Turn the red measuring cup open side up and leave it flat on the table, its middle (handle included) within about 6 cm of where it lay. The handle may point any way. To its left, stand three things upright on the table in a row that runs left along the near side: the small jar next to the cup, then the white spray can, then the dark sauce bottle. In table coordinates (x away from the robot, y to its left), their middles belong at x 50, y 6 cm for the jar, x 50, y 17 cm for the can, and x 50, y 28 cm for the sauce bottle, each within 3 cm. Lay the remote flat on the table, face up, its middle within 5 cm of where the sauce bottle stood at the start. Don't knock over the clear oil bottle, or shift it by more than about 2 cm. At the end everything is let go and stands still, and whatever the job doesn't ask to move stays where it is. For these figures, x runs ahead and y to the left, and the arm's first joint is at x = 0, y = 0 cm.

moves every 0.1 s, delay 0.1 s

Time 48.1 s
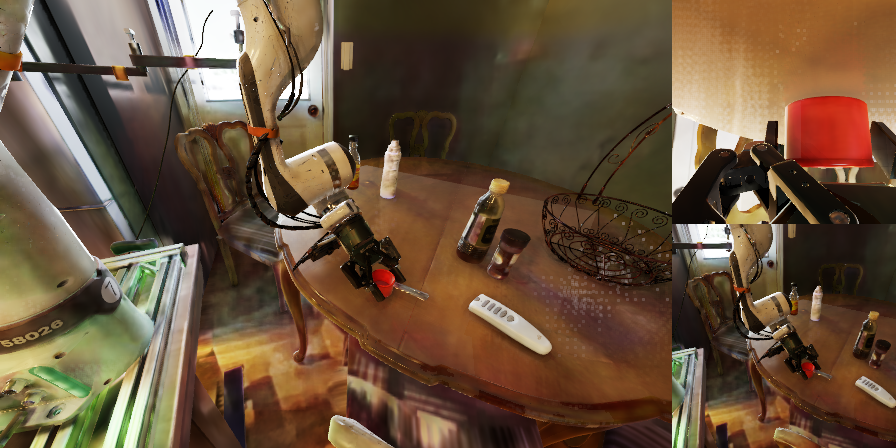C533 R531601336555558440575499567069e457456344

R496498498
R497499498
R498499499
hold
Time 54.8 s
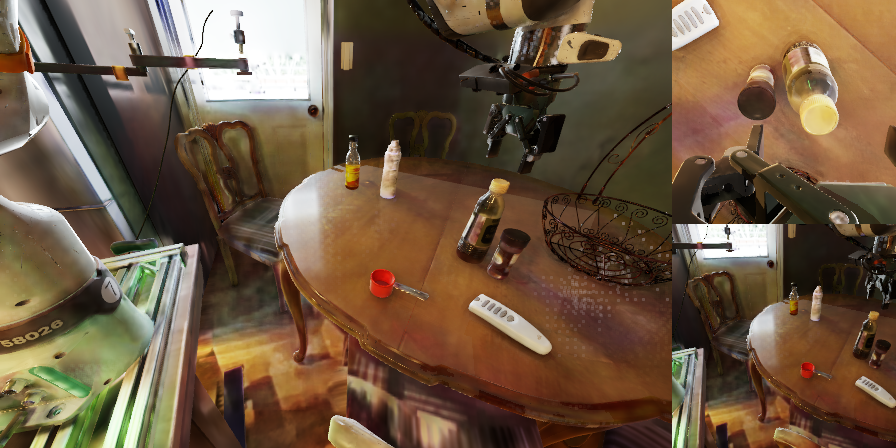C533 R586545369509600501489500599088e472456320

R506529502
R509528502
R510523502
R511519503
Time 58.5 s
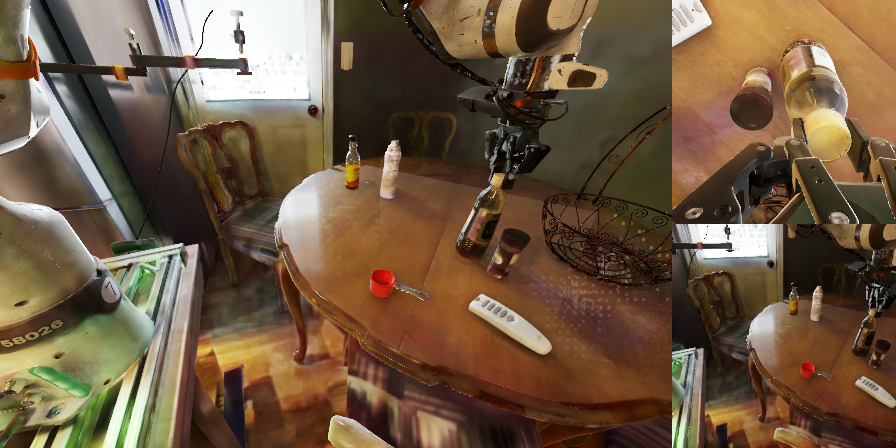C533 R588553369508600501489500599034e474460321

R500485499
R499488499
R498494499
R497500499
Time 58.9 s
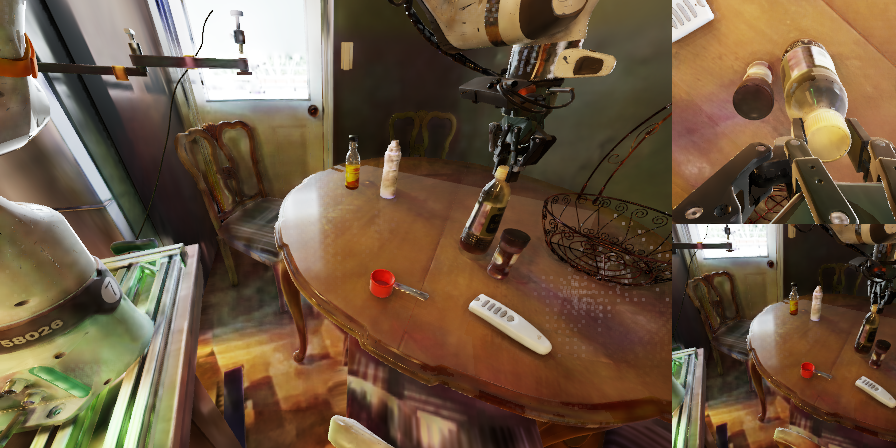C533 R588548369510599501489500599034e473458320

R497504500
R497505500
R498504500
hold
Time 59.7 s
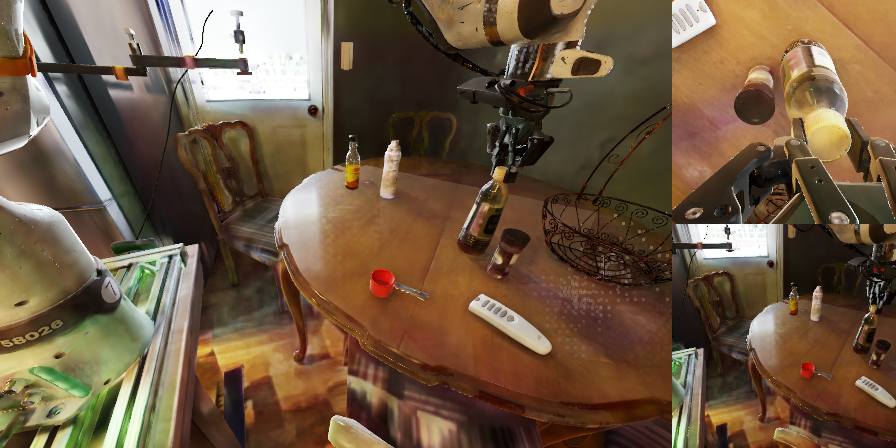C533 R587549369509600500489501599034e473458320

R502500501
R502500501
hold
hold
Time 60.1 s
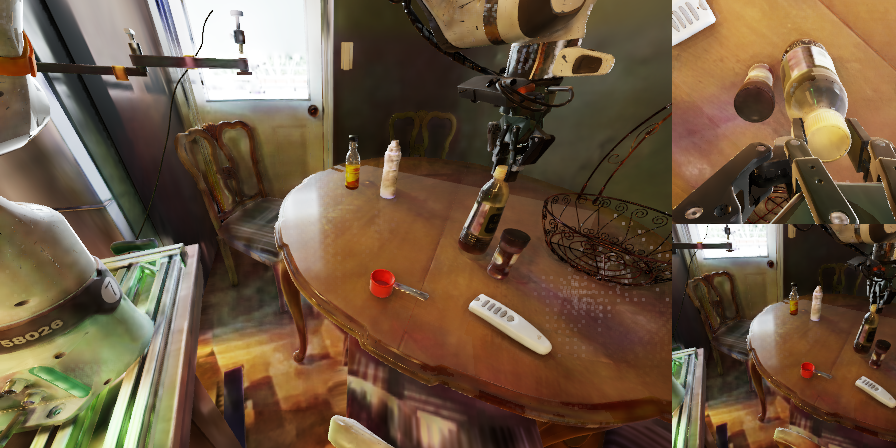C533 R587548369510600501489500599034e473458320

hold
hold
hold
R491500507500498500490
R482499515500496500490
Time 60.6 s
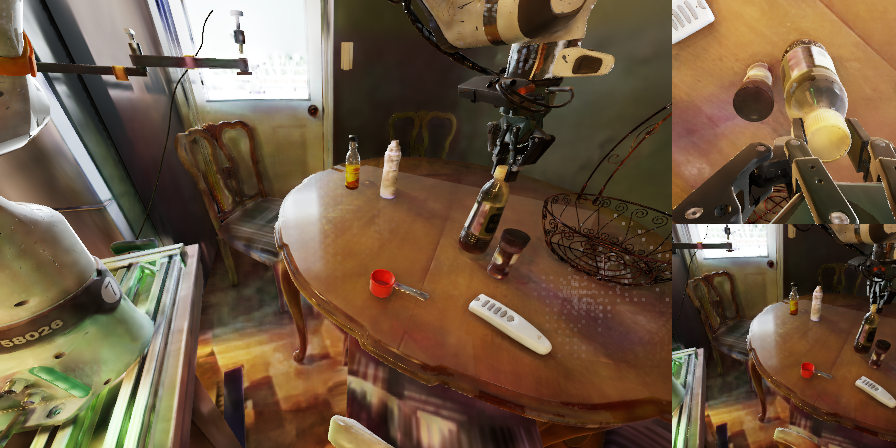C533 R587548369510600501489500599034e473457320

R464498528500493500490
R449495539500490500490
R434493546499487500490
R424491548498486499490
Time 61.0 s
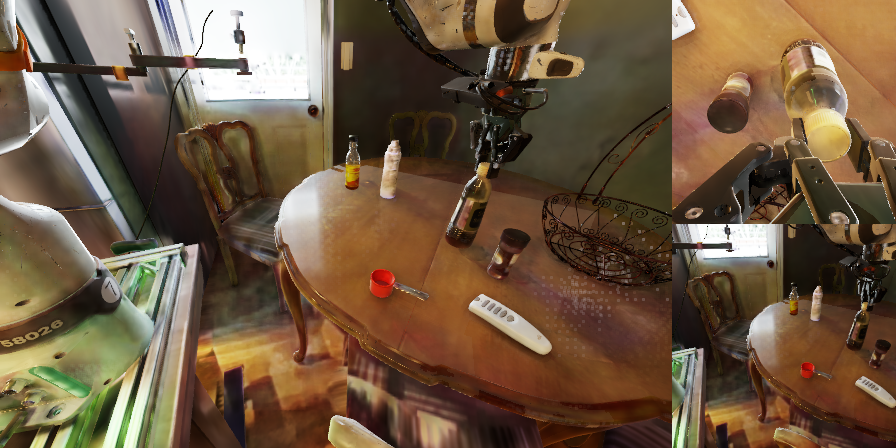C533 R579549378509600503482498598034e469454321

R418491545498485499490
R416492540498484499490
R416493534497484498490
R417494531497484498490
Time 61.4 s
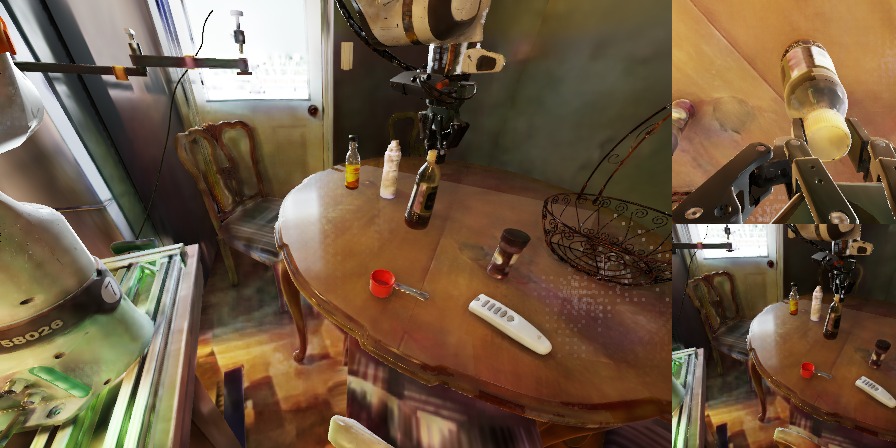C533 R559548393508600506469497595034e460446323

R417494527498484497490
R417494525498484497490
R416495522498484497490
R415495519498484497490
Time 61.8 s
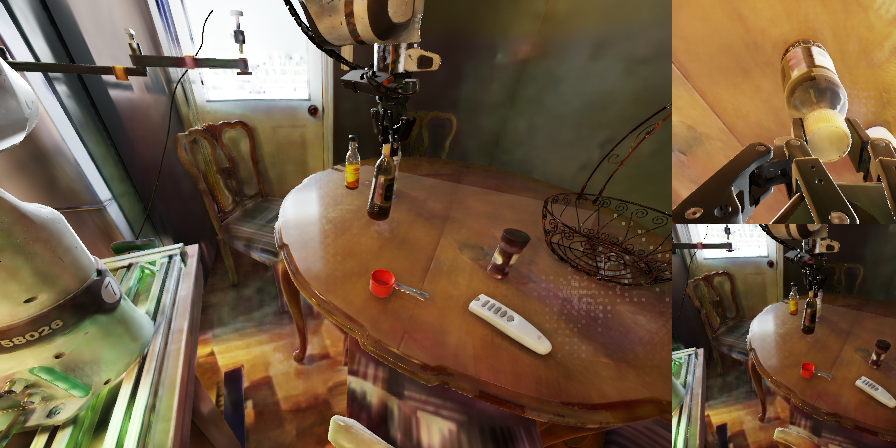C533 R531547405507600506452498587034e447438322

R422498515499486497490
R429501511500488498490
R453510505500492498490
R474517502501495498490
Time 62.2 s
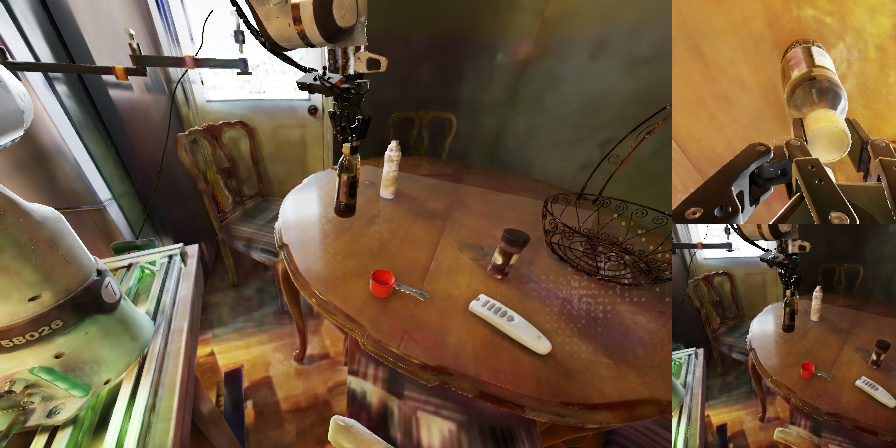C533 R506549411507600506440500580034e437433321

R492513501501498499490
R501506502
R505499505
R507496507
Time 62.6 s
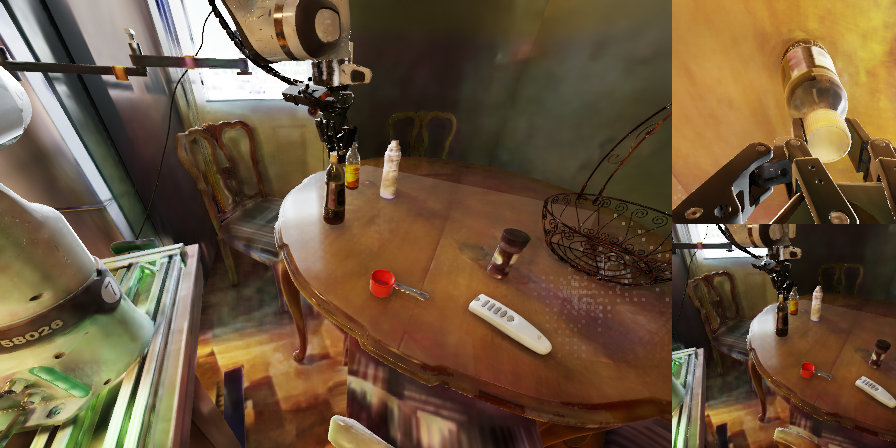C533 R500554409506600506437500578034e434432321

R507495507
R507495507
R506498507
R506501506
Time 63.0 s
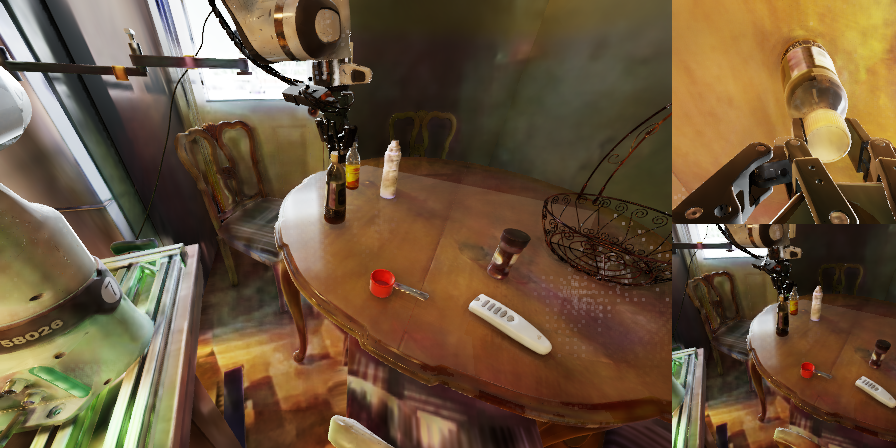C533 R501554410507600506438499578034e435432321

R505505505
R504508504
R503510504
R503510504
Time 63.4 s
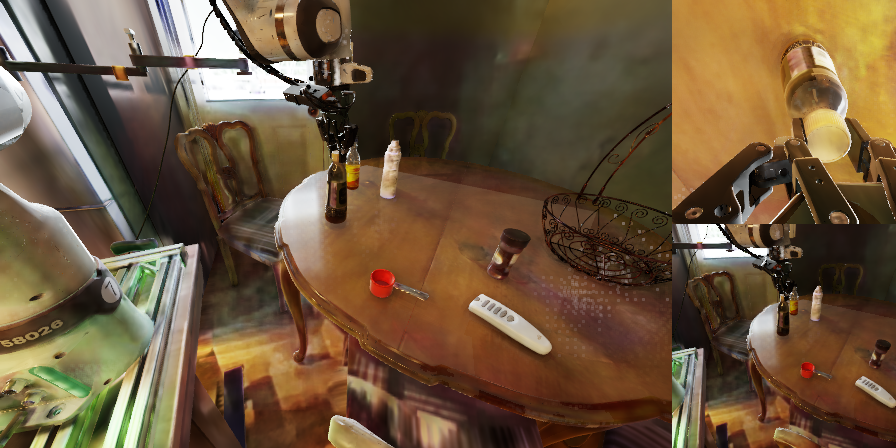C533 R501554410507599507438499578034e435432321

R503509503
R503507503
R503505503
R502504503
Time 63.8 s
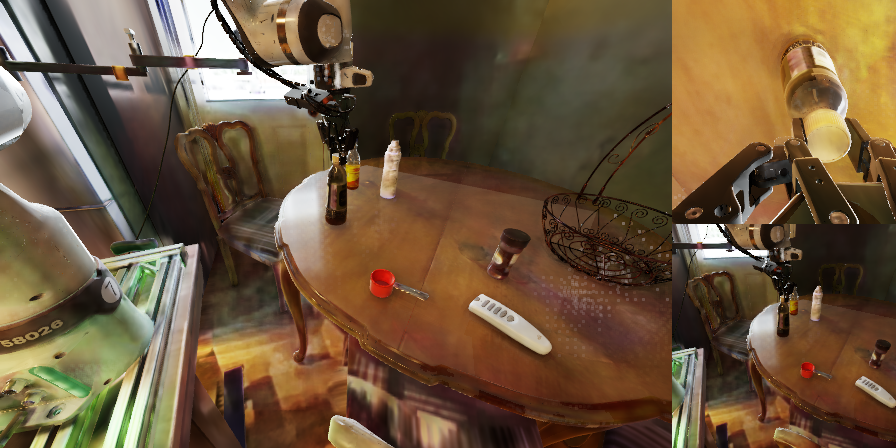C533 R501555410507600507437499578034e436433321

R502503503
R502503504
R501502504
R501501504
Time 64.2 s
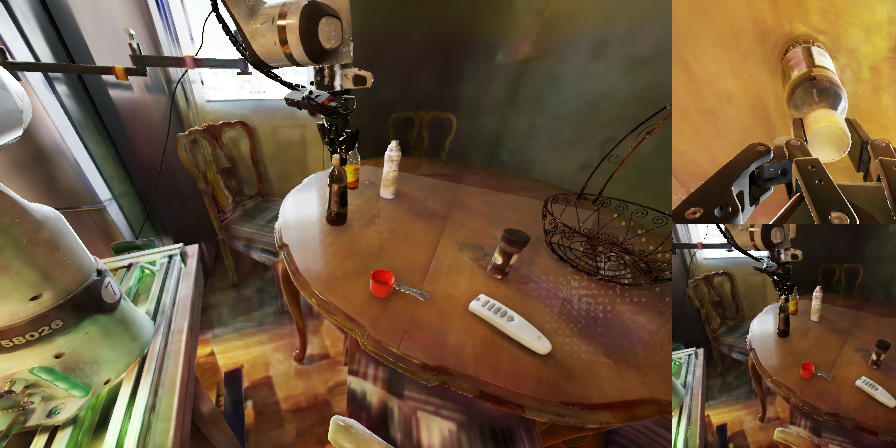C533 R502556410508599507436500577034e436433322

R500501503
hold
hold
hold
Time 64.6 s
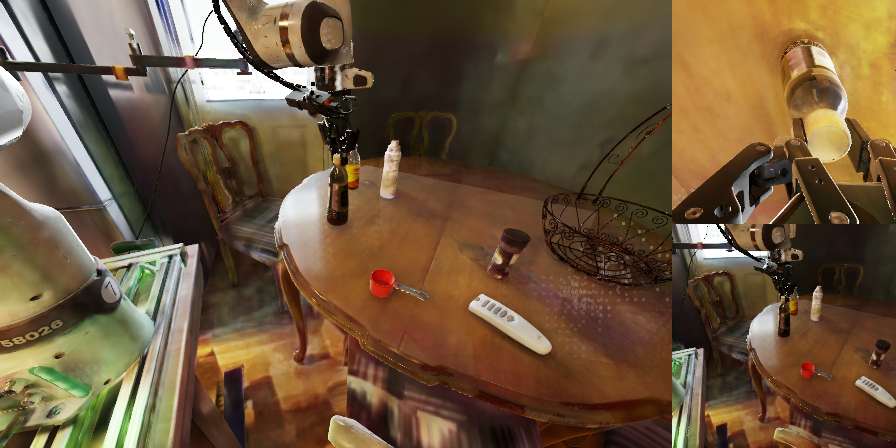C533 R502556411508599507437500578034e437433322

hold
hold
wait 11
R499500498499500500522
R499500498499500500522
